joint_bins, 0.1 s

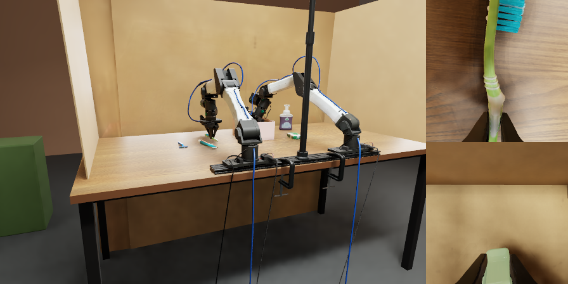R joints 18 147 131 -61 -26 -63, 504 -19 41, 6 49 -87, 99 -13 0, 20. L joints -2 143 124 -70 3 -8, 485 221 23, 1 -5 -100, 10 -99 5, 10. Camera -877 726 337, 91 -34 -23, -35 -94 0

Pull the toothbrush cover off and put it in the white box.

128 128 128 128 128 128 0 128 128 129 127 128 128 1
